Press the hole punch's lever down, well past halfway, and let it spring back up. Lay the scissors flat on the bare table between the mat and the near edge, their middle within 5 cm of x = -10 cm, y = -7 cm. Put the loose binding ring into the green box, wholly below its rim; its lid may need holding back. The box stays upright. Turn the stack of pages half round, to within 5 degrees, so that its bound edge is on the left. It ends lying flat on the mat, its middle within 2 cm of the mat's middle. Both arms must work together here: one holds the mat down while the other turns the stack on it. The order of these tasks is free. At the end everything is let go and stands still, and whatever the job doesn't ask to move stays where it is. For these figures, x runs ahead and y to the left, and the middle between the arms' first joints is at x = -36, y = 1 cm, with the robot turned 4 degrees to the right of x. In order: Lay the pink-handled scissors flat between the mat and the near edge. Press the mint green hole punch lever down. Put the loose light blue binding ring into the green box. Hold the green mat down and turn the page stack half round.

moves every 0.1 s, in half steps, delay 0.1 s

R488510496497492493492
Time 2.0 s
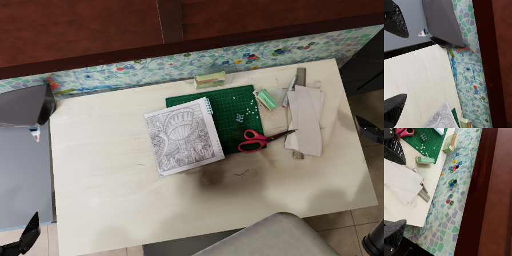C577 R613704313457560568584499554093e599695206 L398703248515559580598502481093e453684147

R477520495496484485492
R452542485490466470484e556480462
R432560480486454460484e581466457
R417574472483444453484
R413578471483442451484
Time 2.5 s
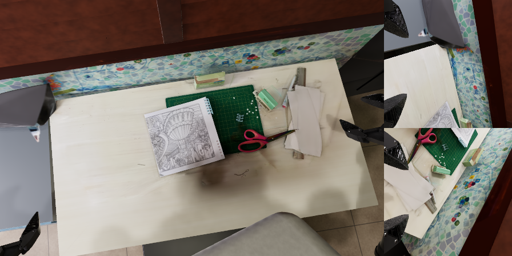C577 R601714310458577549561483578073e610690204 L398703248515559580598502481093e453684147

R411576471483440451484
R411574471483440451484e578454548
R413574473483440451484e572452575
R415574475485440451484
R419572476482444457485
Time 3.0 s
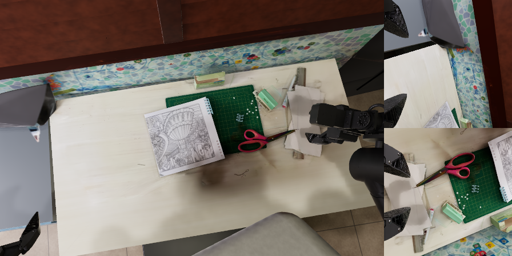C577 R580733304480596520505481598048e624681215 L398703248515559580598502481093e453684147

R422568479481446461490
R437558487484454471495e481492588
R449550490485462482500e481490572
R474532498490476488500
R482520497493486495500
